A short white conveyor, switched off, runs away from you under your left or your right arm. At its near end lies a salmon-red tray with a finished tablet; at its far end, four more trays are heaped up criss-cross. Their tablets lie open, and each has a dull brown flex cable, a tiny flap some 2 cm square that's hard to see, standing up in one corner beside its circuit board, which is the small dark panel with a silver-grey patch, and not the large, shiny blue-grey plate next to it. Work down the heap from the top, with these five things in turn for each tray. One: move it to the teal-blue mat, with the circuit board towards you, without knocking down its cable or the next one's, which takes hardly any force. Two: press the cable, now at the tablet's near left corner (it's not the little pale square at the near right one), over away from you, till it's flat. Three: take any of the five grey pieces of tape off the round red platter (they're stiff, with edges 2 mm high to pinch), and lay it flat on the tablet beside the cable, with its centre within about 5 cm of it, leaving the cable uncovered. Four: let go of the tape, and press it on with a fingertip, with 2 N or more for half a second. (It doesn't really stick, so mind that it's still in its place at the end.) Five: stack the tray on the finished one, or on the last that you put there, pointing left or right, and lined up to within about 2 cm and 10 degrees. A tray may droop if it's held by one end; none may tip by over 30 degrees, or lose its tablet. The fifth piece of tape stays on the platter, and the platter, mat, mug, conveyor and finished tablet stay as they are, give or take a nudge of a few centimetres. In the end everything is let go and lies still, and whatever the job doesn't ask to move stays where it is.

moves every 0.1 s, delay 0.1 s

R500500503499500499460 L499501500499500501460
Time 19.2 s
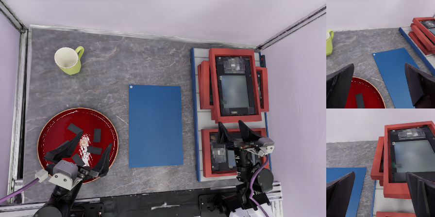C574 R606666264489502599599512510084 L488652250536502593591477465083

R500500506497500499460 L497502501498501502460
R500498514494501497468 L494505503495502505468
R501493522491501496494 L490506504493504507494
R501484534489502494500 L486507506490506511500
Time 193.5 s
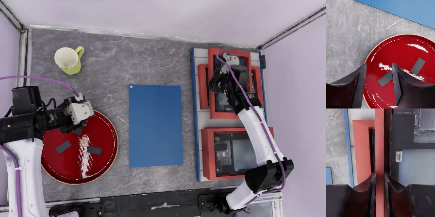C574 R607703313502577563600497501013 L477684269571565527536499407040

R506431506508501496490
R506431498504501496490
R506435492501500496490
R500447486499497495490
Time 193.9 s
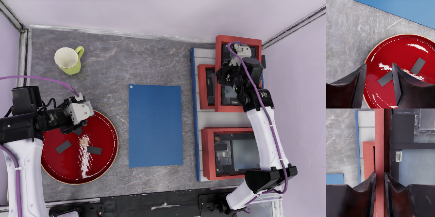C574 R607684318501571571600498501013 L477684269571565527536499407040

R494462481497494495490
R481483475495488494490
R470493473496483494490
R462494472498479494490
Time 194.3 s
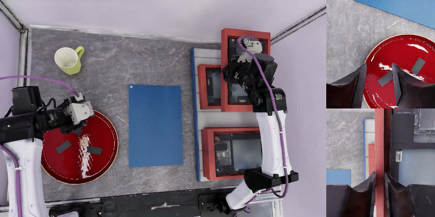C574 R604672316498570571600498505013 L477684269571565527536499407040

R459491471501477494490
R459478472505476495490
R461465474510476497490
R461458477513476498490
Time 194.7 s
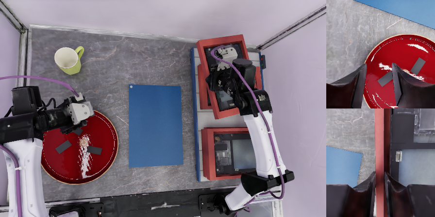C574 R590681308485577562596497527013 L477684269571565527536499407040

R461460478513475498490
R461465479512474498490
R460472479511473498490
R461477478510472498490
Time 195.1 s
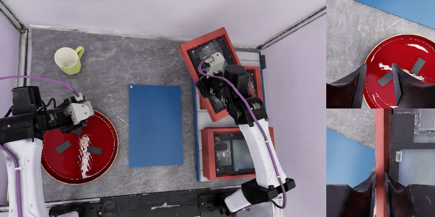C574 R576677302470574560587496548013 L477684269571565527536499407040

R462478478509471498490
R462476479510470498490
R462476479510469498490
R461479478510469498490
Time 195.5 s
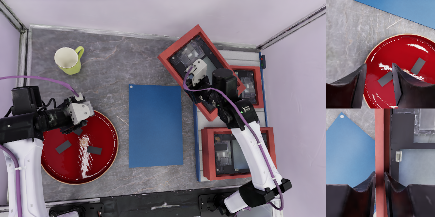C574 R564678296457574551572494569013 L477684269571565527536499407040

R460481478509468499490
R460483479509468499490
R459486481508467499490
R461496482507468499490
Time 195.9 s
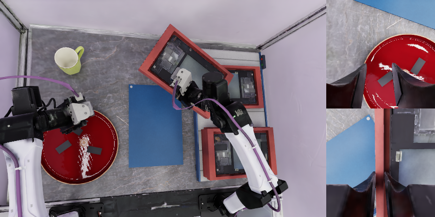C574 R552677290444573540550491586013 L477684269571565527536499407040

R463504482505469498490
R468515483504471498490
R472519487504473499490
R476524490505475500490
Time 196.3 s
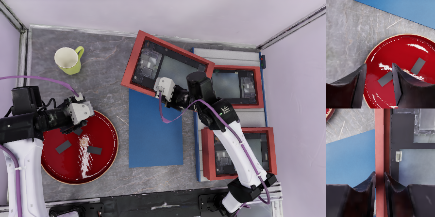C574 R540684286437574523523490597013 L477684269571565527536499407040

R478525493506476501490
R481527495506480502490
R482530496506483502490
R486534497505487502490
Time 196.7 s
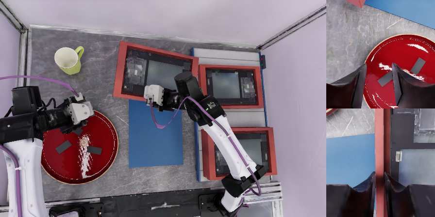C574 R536692284435575514508489599013 L477684269571565527536499407040

R489535499504490503490
R491532500504493504490
R491528502505494504490
R493523501504495504490
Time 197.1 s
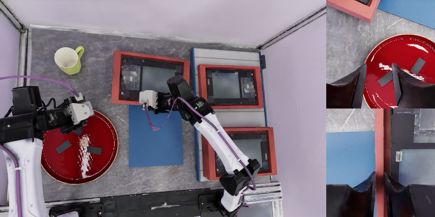C574 R535706283435576509503490599013 L477684269571565527536499407040

R494519501504495504490
R499517495501496502490
R503517489498497500490
R506516486496497499490
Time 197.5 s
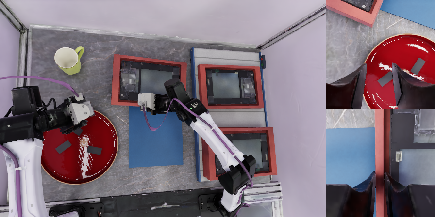C574 R535714283436576509502491600013 L477684269571565527536499407040

R508514485494497499490
R506510487495498500514
R505507489496498500508
R504502489496497500507
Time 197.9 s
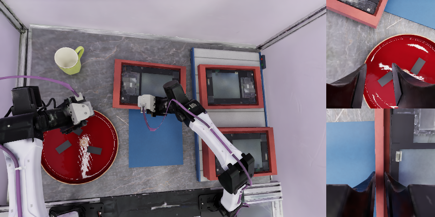C574 R536718281437577506502493600018 L477684269571565527536499407040

R506501486495498499500
R507487486495498499500
R507473487495498499500
R507457487495498499500
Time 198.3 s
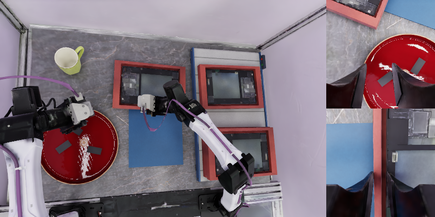C574 R536717282437577507502493600021 L477684269571565527536499407040

R505444487495498500500
R507452483494497499500
R509465478492497498500
R511482475491498497500
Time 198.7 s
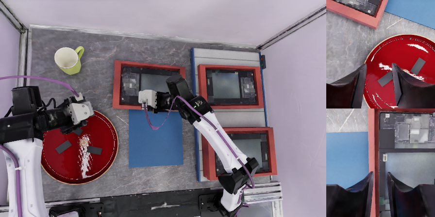C574 R535704284435576508501490599021 L477684269571565527536499407040

R511492476491498497500
R509494479492498498500
R508493482494498499500
R507492484494498500500
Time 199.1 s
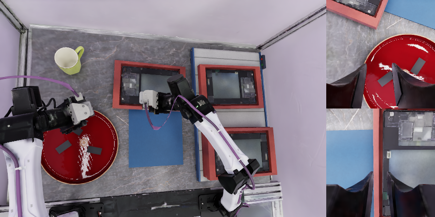C574 R536703282437577506501494600021 L477684269571565527536499407040

R506491485495498500500
R505491486496498500500
R504491489
R503491494
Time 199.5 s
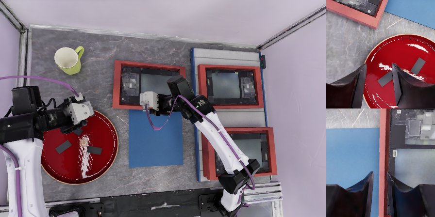C574 R537703279438578502500498600021 L477684269571565527536499407040

R502494497
R501500498
R501506499
R501507499
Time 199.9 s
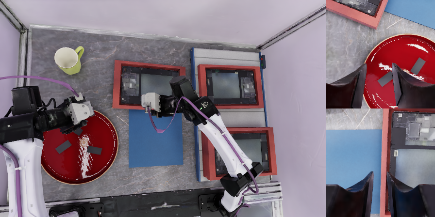C574 R537699278436577501499497600021 L477684269571565527536499407040

R501507500
R501506500
R500505501
R500505500
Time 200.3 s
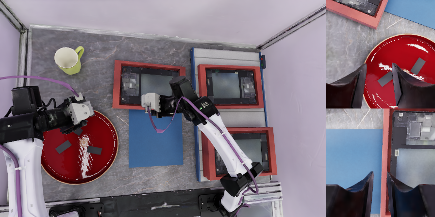C574 R537699277437577501499497600021 L477684269571565527536499407040

R500505500
R500505501
R500503502
R500502502
R500502502
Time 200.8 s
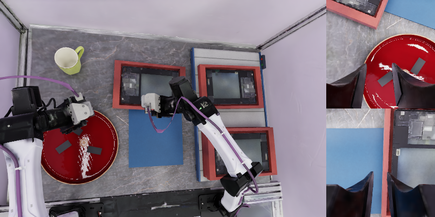C574 R537700277437578501499498600021 L477684269571565527536499407040

R499502502
R499502502
R500502502
R503501500500502500519
R505500499499503500519
R512498494499507499514
R519490492499511499500
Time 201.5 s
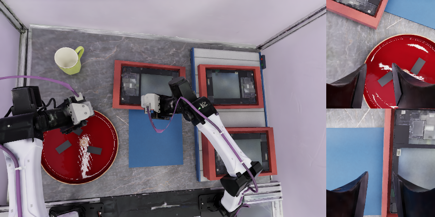C574 R537702277437578500499499600039 L477684269571565527536499407040

R529480489500516499500 L504500500
R535468491503521500500 L507500501500501500500
R539463491504524501500 L517501504500503500500
R540465491504525501500 L526502506501505500500
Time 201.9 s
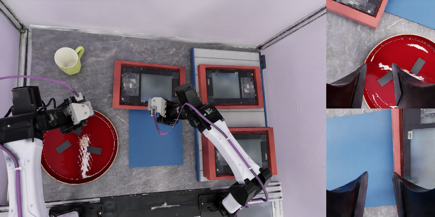C574 R546703271440580504511504599039 L477684269571565527537499407040

R540470491503526500500 L538503510501507500500
R541476490501526499500 L544504513501508500500
R542479488500526498500 L545505516501507501500
R543479487500526498500 L544503519502506501500
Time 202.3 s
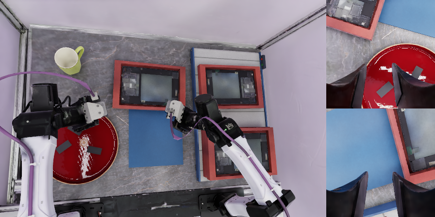C574 R559695266443580518533503594039 L488685270574564521529498404040

R543479487500527498500 L543500520503506501500
R544478486500527499500 L543499521504506501500
R544480485499527498500 L543501520503506501500
R545482484499527498500 L544502519503506501500
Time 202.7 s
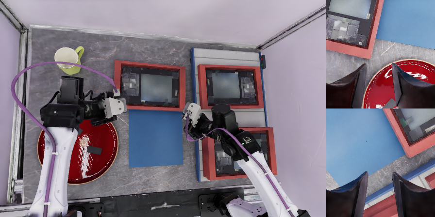C574 R571690261450581529554503584039 L502686274576564514520498402040

R546484482498526497500 L544502519503506502500
R547486479496526497500 L544501519503506501500
R547487478496526497500 L545501519504506501500
R547488476495526497500 L545501518503506501500
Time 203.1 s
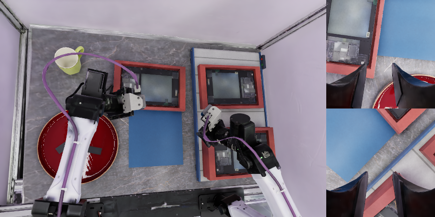C574 R584684257459582540572502569039 L516687278576564508512499401040

R547489475495526497500 L545502517503506501500
R547489475495526497500 L546502517503507501500
R547490475495526497500 L541503513502506502500
R547491474494526496500 L537503510501505502500
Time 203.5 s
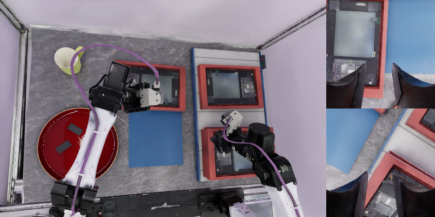C574 R597680251470583547586503551039 L530687284577563504503502400040

R547491473494526496500 L527503506500503502500
R545491473494525497500 L518502503499502502500
R533493479496519497500 L510501501
R529493481496517497500 L505501501
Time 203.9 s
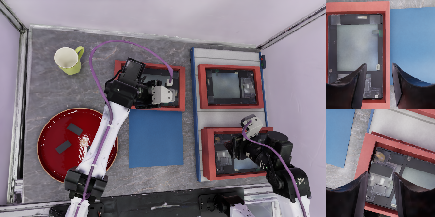C574 R610677245482585549596503529039 L538688286577564501499503400040

R525492484497515497500 L503501500
R526492485497515498500 L504501500
R523490489499513498500 L504501501
R519488491500511498500 L504501501
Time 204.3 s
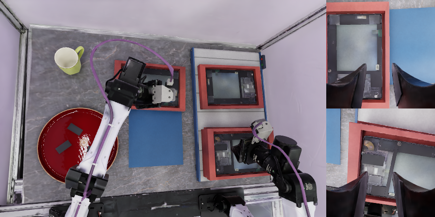C574 R617676241489587548599503517039 L538688286577564500499502400040

R515487493501509498500 L504501501
R515487494501508498500 L503501500
R514487494502508498500
R514487494502508497500
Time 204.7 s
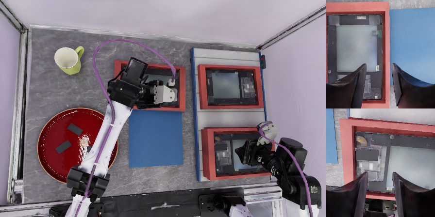C574 R621676239493588547599503510039 L539688286576565500499502400040

R510488496502506497500
R510488496502506497500
R511488496501507498500
R511488497502507498500
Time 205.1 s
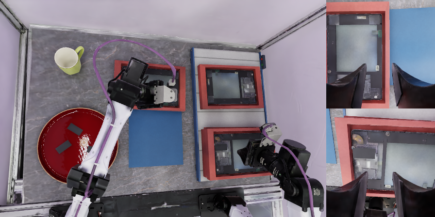C574 R623675238495588547600502507039 L539688286576565500499502400040

R509488498502506498500
R506490499502504498500
R505490499502503498500
R505490499502503498500
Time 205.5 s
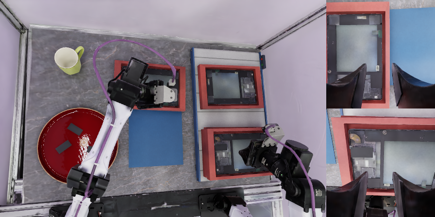C574 R624674237496588546600502504039 L539688286576565500499502400040

R505490500502503498500
R505491500502503498500
R503495499
R502498498
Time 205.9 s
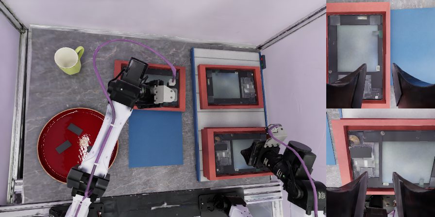C574 R625672237498588548600501502039 L539688286576565501499502400040

hold
hold
hold
hold
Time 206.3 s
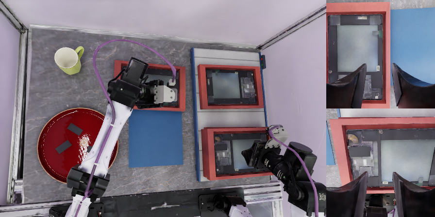C574 R625672237499588548600500501039 L539688286576565501499502400040

hold
L501505498500500500505
L501509497500500500505
L503520493
L505522490
L507523489504500499500
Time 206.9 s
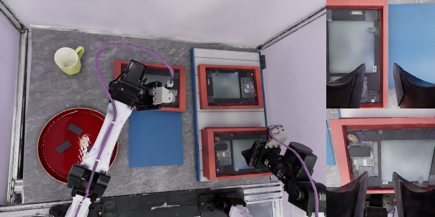C574 R625672237499588548600500501039 L539697284575566498499497400045

L510518492507501498500
L510515499509500497500
L509513505509500497500
L506508507508499497500
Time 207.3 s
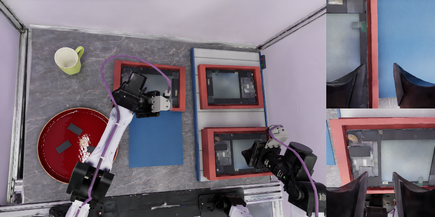C574 R625672237499588548600500501039 L540710279574567495498495400045

L505504508508499497500
L504505506506499498500
L503504504505500499500
L502501505504500499500
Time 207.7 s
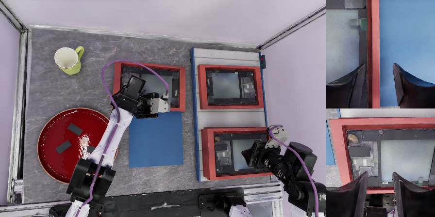C574 R625672237499588548600500501039 L541716280575566498499499400045

L502502503503500500500
L501505501
L500508499
L499509499
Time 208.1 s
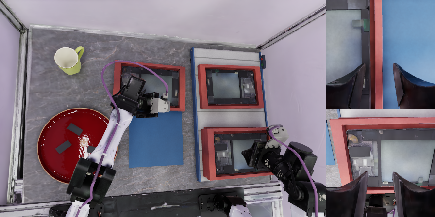C574 R625672237499588548600500501039 L541716281576565500499501400045

L499509499
L499509499500500502500
L499508498
L498508497
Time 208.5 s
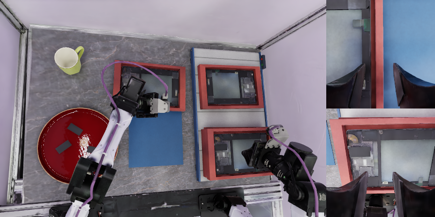C574 R625672237499588548600500501039 L541717281576565500499502400045

L498508497
L498508498
L498508497
L498508497
L498508497
L498508498
L498507498499500502464
L498506498499500502464
L499505496498500501475
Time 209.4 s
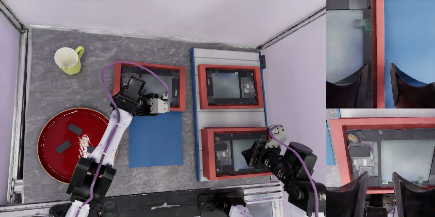C574 R625672237499588548600500501039 L541717281576565501499503400023

L499503496
L499503497
L499502497
L498505496498500500504
L497508496
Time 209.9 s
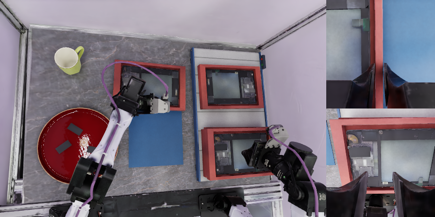C574 R625672237499588548600500501039 L541717281576565501498503400012

L496509496
L498506497
L498504498
L499502499
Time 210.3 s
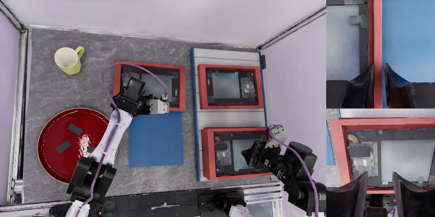C574 R625672237499588548600500501039 L540719281575566501499503400015

L499501499
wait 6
L499501499499500498485
L500501499499500498485
L499501498499500499489
L500501498499500499489
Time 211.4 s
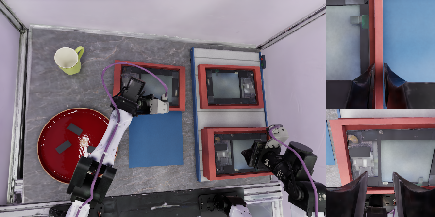C574 R625672237499588548600500501039 L540719281575566501499503400012

L500501498499500499489
L500497500500501498490
L502494503502501497490
L505482508506502494490
L509471514510502492490
L511455518513503490490
L514439522516504487490
L514423521517504487490
L515424521517504487490
L515427521517504487490
L514432519517504487490
L514419516517504487490
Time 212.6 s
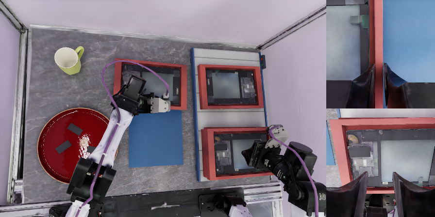C574 R625672237499588548600500501039 L541716282575566501499503400012

L514419517517504487490
L514420518518504486490
L514425518518504486490
L514430516517504487490
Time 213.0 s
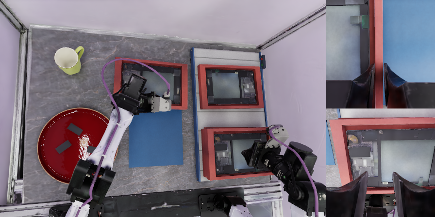C574 R625672237499588548600500501039 L541713282575566501499503400012

L515422513517501487490
L515422514517501487490
L514426514517501487490
L513425512516498488490
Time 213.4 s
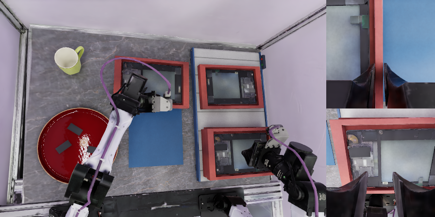C574 R625672237499588548600500501039 L541707283576565503500505400012

L515433506513492488490
L517436501512486488490
L519441497512480489490
L520446498512476489490
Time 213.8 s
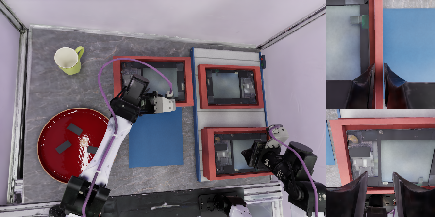C574 R625672237499588548600500501039 L543700280578562511509506401012

L520450502512472489490
L518453506512470489490
L517453508511468489490
L516451509511467488490
